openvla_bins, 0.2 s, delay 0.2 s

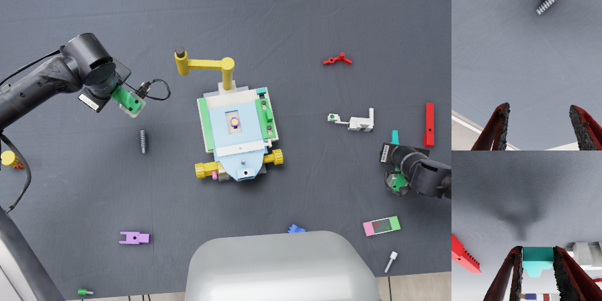R 440 -8 1025, 9 -26 96, -99 -15 5, 22. L -257 -128 870, -15 9 98, -59 79 -16, 51. Camera 1035, 0 -26 -97

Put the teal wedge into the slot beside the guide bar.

106 95 125 154 126 84 0 128 128 128 128 128 128 127
